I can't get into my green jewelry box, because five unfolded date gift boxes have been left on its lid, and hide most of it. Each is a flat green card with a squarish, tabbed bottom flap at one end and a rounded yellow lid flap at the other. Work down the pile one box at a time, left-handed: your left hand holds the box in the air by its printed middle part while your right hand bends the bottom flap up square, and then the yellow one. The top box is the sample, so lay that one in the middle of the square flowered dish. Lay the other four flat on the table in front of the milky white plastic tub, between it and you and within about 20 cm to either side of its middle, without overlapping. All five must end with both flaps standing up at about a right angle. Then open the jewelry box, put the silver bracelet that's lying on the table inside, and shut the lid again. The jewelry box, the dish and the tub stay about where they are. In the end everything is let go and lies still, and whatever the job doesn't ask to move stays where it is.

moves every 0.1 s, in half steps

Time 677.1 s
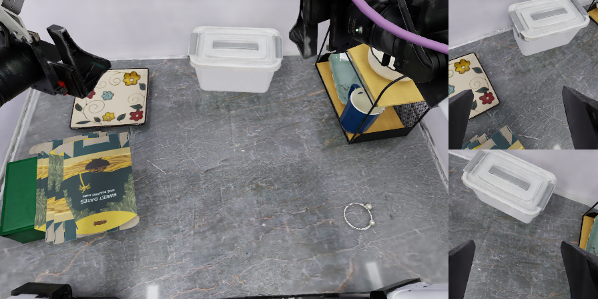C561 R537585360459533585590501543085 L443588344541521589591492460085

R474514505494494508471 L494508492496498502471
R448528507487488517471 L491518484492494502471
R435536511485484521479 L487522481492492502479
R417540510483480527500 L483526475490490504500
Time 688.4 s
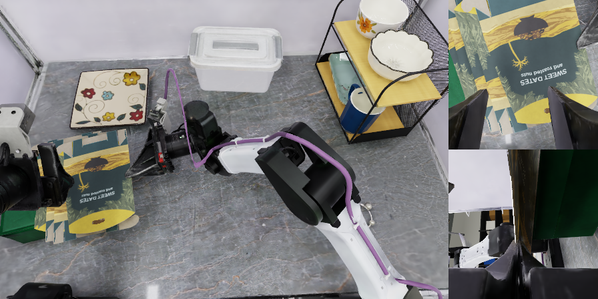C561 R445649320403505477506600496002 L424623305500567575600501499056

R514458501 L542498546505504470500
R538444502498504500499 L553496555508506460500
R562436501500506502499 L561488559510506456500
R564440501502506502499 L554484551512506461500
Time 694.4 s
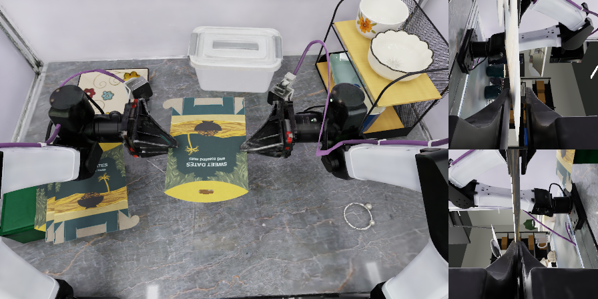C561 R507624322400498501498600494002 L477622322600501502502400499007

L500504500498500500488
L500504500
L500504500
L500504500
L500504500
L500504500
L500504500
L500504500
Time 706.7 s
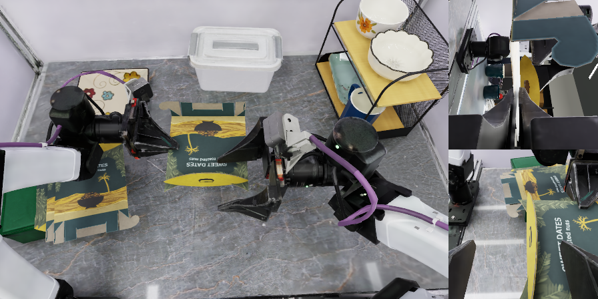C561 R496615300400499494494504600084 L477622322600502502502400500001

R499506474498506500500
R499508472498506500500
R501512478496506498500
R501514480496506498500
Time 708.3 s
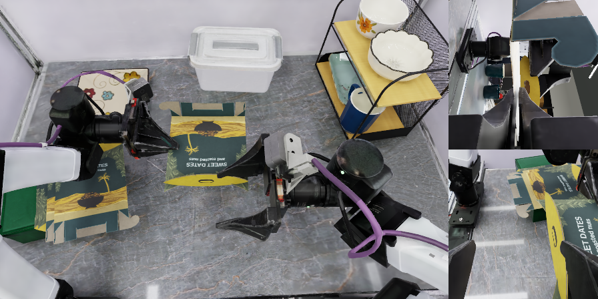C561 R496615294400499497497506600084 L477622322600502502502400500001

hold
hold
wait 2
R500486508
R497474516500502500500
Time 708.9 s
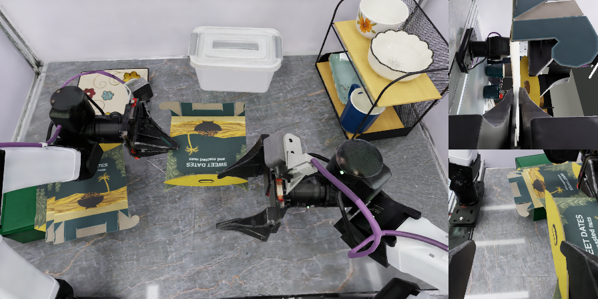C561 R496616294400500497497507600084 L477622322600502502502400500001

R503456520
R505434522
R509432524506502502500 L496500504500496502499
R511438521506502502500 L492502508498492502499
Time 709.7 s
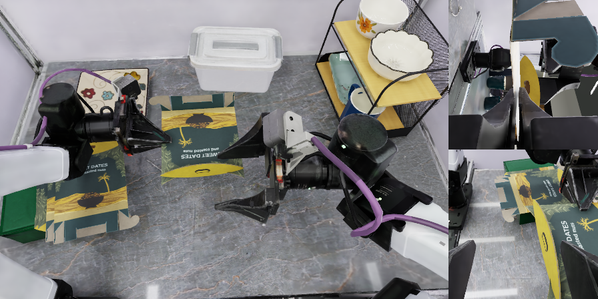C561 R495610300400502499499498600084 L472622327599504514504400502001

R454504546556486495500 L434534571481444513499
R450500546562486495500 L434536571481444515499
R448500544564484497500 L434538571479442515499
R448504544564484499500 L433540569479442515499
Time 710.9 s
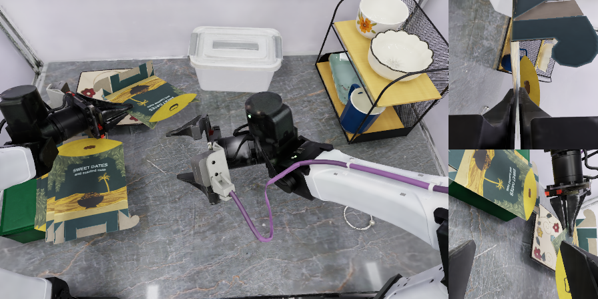C561 R473626318403519486476430567084 L446633355558533575512406532001

R439520529564478505500 L412516582485436515499
R439524523564476505500 L412522578485436515499
R437526519564476507500 L410526578483436513499
R437530519562476507500 L410532576483436513499
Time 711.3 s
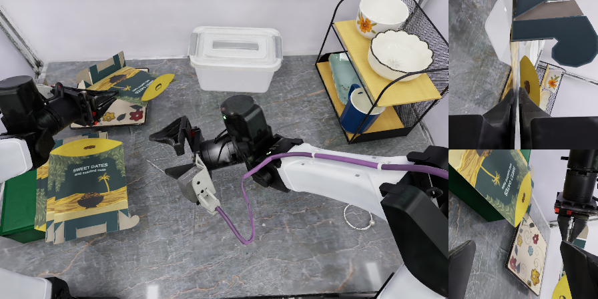C561 R466631321404523482471416546084 L437633364537539584510408538001

R439536515560476507500 L412536576481436513499
R441536515562474509500 L414542574479438513499
R441538511562474509500 L417542570481444511499
R442540507560474509500 L421544566486452509499
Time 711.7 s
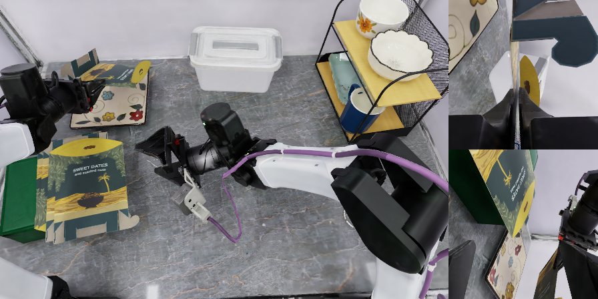C561 R457641323407528477468407515084 L425636376508547588504412547001

R458522504544480508500 L431558555490464506499
R474504503528486507500 L444566543492476504499
R486488505516492507500 L460558532494484502499
R490480508510496506500 L467542526502488502499
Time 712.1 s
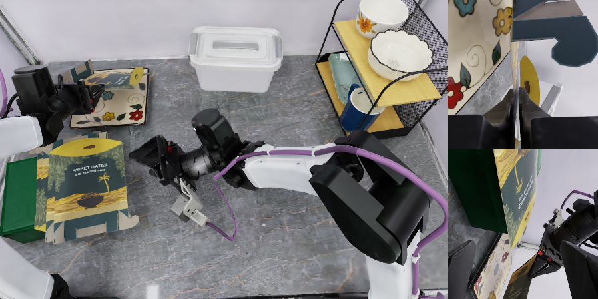C561 R454645322408530475468405501084 L420647380500555584501416555001

R490482508506496504500 L471524525508490502499
R490484508504498504500 L473516525510492502499
R492488506 L477522521508492502499
R496498502 L477526515506492502499
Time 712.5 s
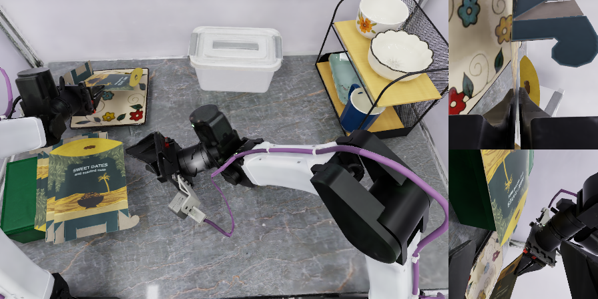C561 R452642323408529476470405497084 L419649382499553585501415553001

R500506498 L479526513506492500499
R500504498 L479528511504492500499
L480532507504492500499
L480534505502494500499
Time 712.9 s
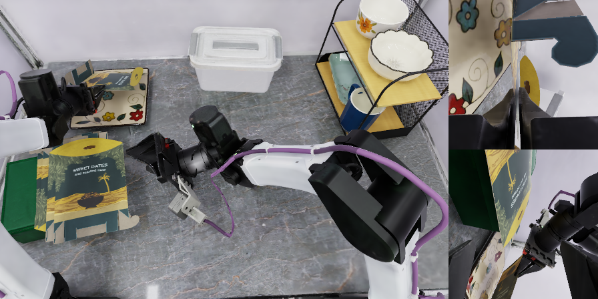C561 R452643323408530475470405498084 L419650383499551586501414551001

R498498498 L480530503502494500499
L480528501500494500499
L482526499500492500499
L484526499498492500499
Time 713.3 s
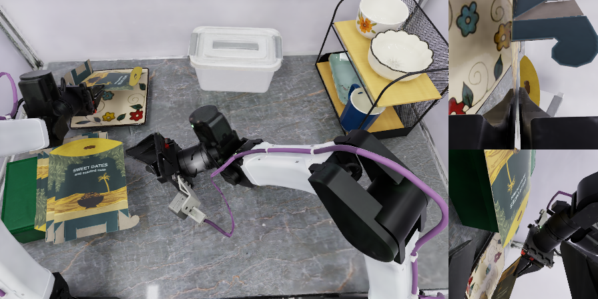C561 R452643323408529475470405498084 L418650384498551586501414551001

L484526497498494500499
L486528497498494500499
L486526497
L490520496
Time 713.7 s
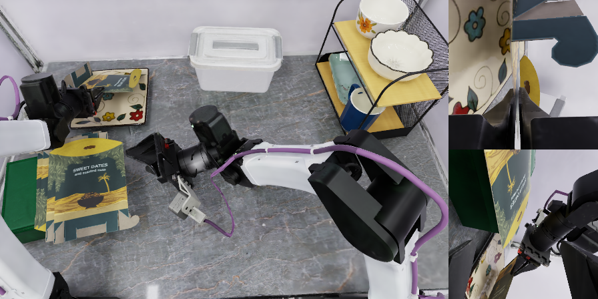C561 R452643323408529475470405498084 L417653383497551586500414551001

L494510498
hold
hold
hold
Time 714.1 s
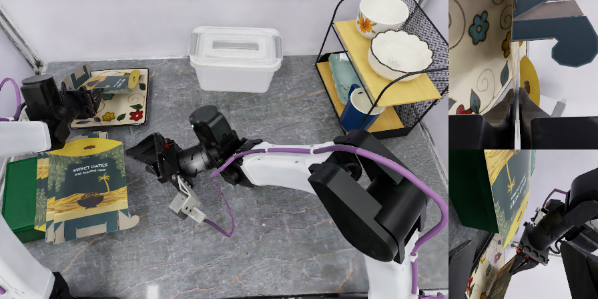C561 R452643323408529475470405498084 L417654383496551586499414551001

hold
hold
R498500498500500502471 L500510498488500499540
R496504498498500506471 L500520498476500499540
R488514493495500514480 L500530498466500498540
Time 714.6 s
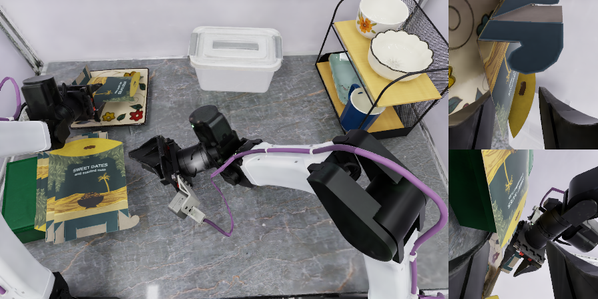C561 R452643323407528475472404497056 L417656383496555583499417555040

R481528485493500522500 L500528502460500498528
R473540477491500526500 L502526502458502500524
R467544468489500527500 L502532496454502500513
R458526468493500522500 L505534484456502500500
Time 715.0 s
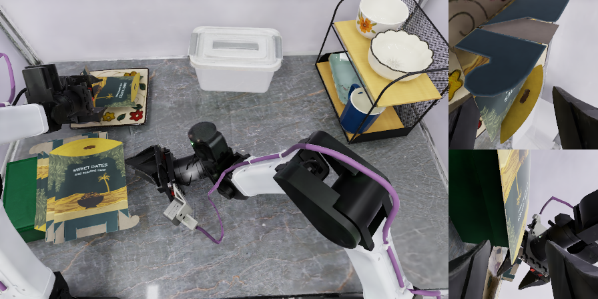C561 R446650321405517473482402501056 L416658385496568574497426568065

R451506474495502518500 L507532476460504500500
R465486486499504512500 L510520462470504501500
R478474503502508510500 L510506460478504501500
R493480514502510506500 L510474464486504503500
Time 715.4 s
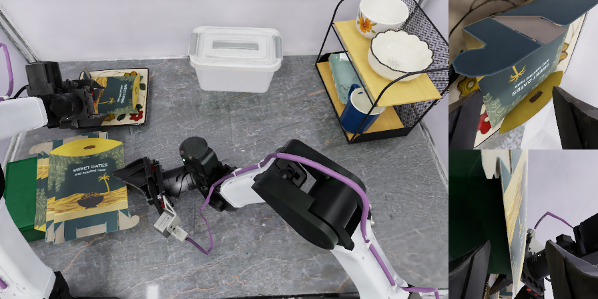C561 R441651316405511470488401502056 L416663381497577564496436577065

R499490516500510504500 L508444466492504504500
R499494514500508502500 L508408468496506504500
R501496514500508500500 L507382472500508506500
R501500512500508500500 L505388478500510506500
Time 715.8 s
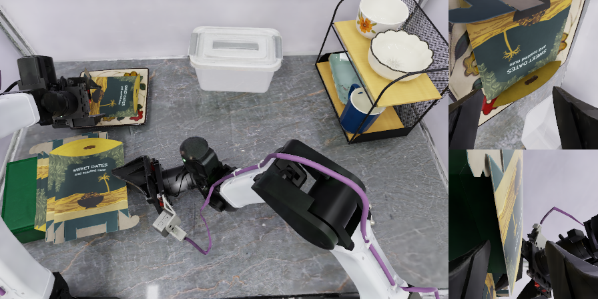C561 R441650316405510471489401503056 L416655377497578562496438578065

R502500510500506500500 L502392468500516510500
R502500506 L498400452499524514500
L499418446497524514500
L497418434499530518500
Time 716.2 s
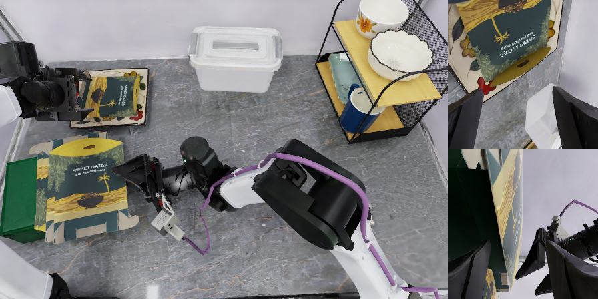C561 R441650317404510473489401503056 L414645373495578563505437578065

L504426422499538520500
L508440420497538518500
L510448408495542520500
L513458399495544520500
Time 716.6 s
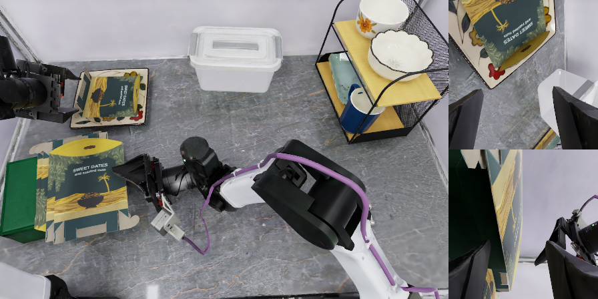C561 R441650317404510474489401503056 L413635365496576565521437574065

L515470405493542518500
L515470399493544518500
L517466399495546520500
L519474407495542518500
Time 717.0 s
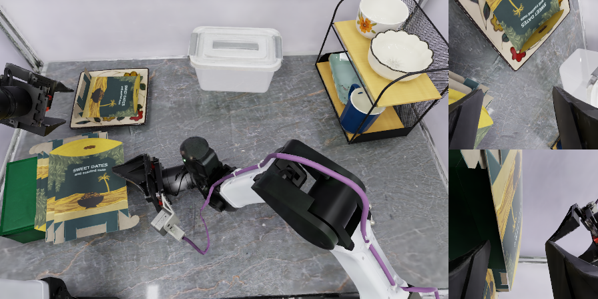C561 R441650317404510474489401503056 L412631353498575566539440570065

L523476401497544520500
L523476397497546520500
L523486407497542518500
L523484403497544520500
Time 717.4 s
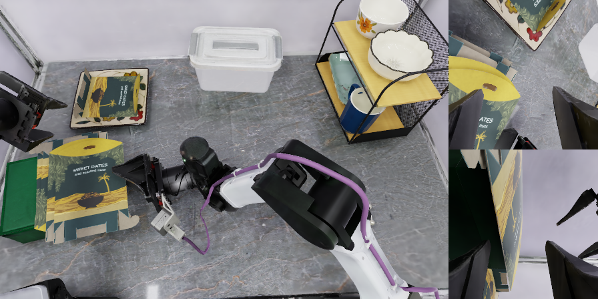C561 R441650317404510474489401503056 L412627341500574567556444562065

L525486399499548520500
L526492411497542516500
L529492405499544518500
L531494401499548520500
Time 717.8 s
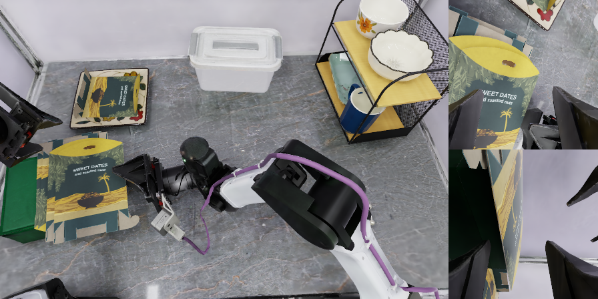C561 R441650317404510474489401503056 L412625331502573569568449552065

L530502415497540516500
L530502415499540516500
L532504423499540516500
L532508423497538514500
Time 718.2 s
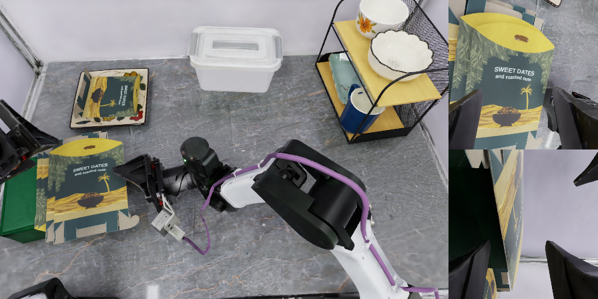C561 R441650317404510474489401503056 L414624320505572570582457539065

L529506439498532510500
L529506447498530508500
L528510451498528506500
L528510453498526504500
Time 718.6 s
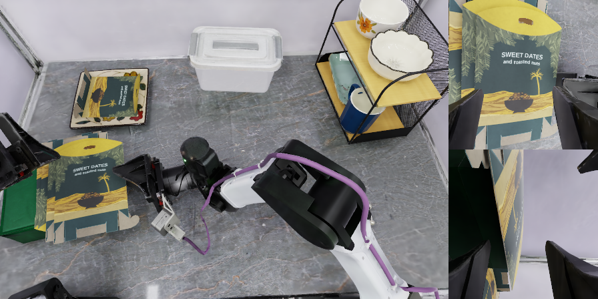C561 R441650317404510474489401503056 L415625314506571570588463530065

L528506455498524504500
L526504459498522502500
L526506461498522502500
L526508461496520500500
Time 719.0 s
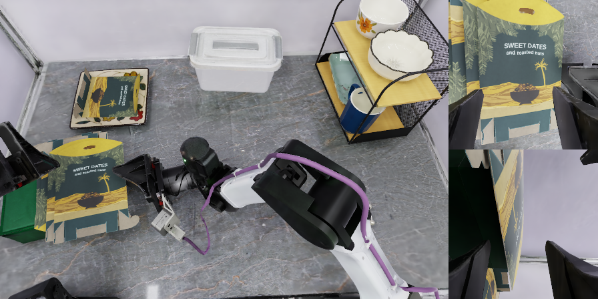C561 R441650317404510474489401503056 L415625310507570571591467524065

L528508463496520500500
L528506469496516498500
L525506475496514496500
L523506479496512494500
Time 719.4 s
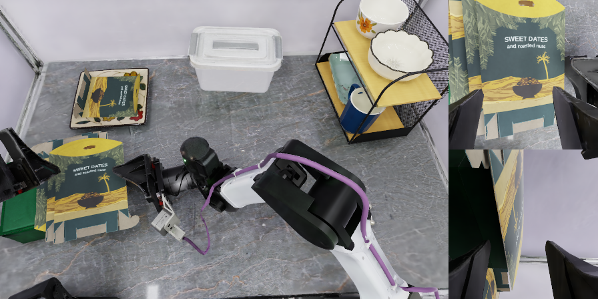C561 R441650317404510474489401503056 L416625308507570571593469521065

L523506481496512494500
L523506483496510494500
L523506483496510494500
L521504485496508494500
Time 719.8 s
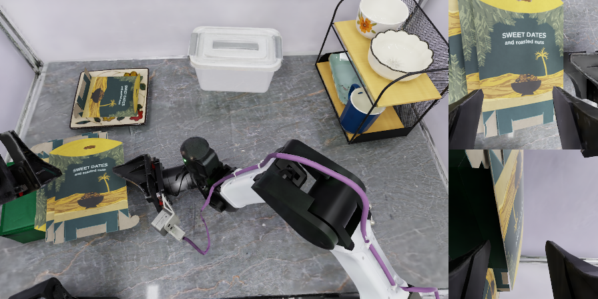C561 R441650317404510474489401503056 L417625307510571570593468519065

L515502489496506496500
L510502494498504496500
L504500498
hold
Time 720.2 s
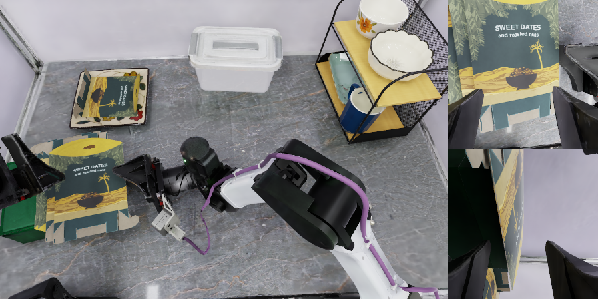C561 R441650317404510474489401503056 L418626306513571569592466517065

hold
hold
hold
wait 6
R500500500500500500460
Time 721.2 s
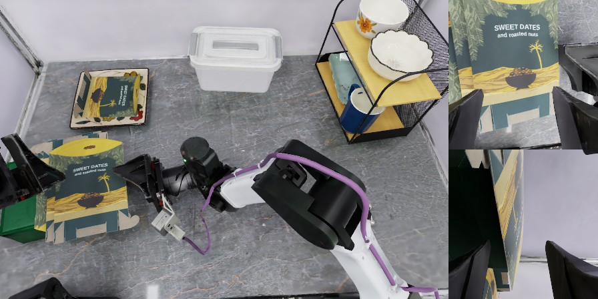C561 R441650317404510474489401503050 L418626306513571569592466517065

R500500500500500500460
R500500500500500500460
R500500500500500500482
R500500500500500500489
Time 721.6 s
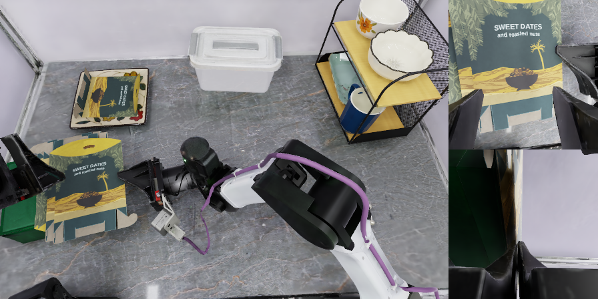C561 R441650317404510474489401502002 L418626306513571569592466517065

hold
hold
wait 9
R504484500 L517496527505502488500
R510466500 L531494554511506475500
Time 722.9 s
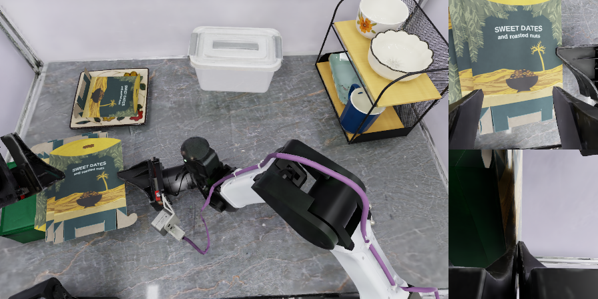C561 R441649317404510474490401502002 L418625307514570570592465517065

R510462502 L535494556511506473500
R534452502500504500499 L551492565514510465500
R552446503 L563492567514512457500
R548448500502504504499 L558488553514510465500
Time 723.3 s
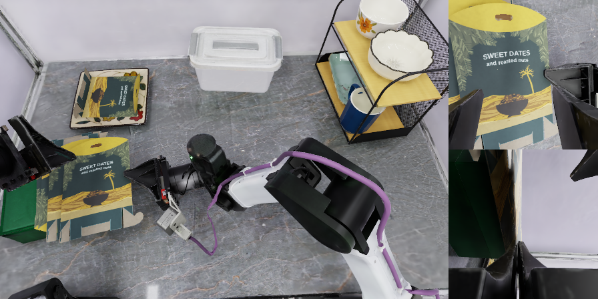C561 R446647318404512476486401505002 L423625316525564572586451513065

R556446503504506508499 L558488547514512463500
R566448497506504510499 L558486541512512463500
R574452492506504510499 L562486541510514462500
R578438496509506514499 L566490539506516460500
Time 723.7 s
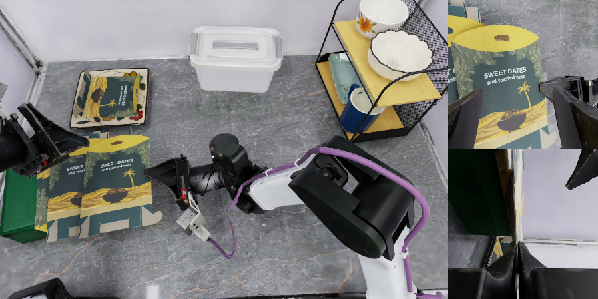C561 R458646318403514481484402508002 L429624323537556574578438507065

R580436498509506516499 L568488533506518458500
R576436494511504517499 L567488529506518460500
R576432492511502519499 L567486523504520460500
R579430490513502519499 L569486519504522460500
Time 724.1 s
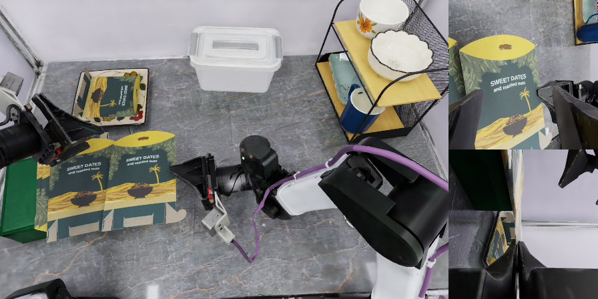C561 R470645319402513486485402510002 L436623328549548573569427501065

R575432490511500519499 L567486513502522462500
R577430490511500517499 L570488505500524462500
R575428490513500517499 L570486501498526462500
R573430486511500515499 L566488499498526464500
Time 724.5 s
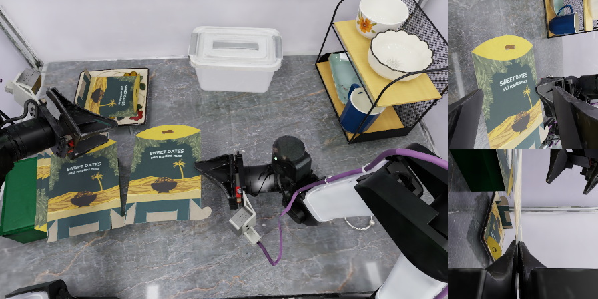C561 R483640319401510492489401510002 L443622331562539568556417496065

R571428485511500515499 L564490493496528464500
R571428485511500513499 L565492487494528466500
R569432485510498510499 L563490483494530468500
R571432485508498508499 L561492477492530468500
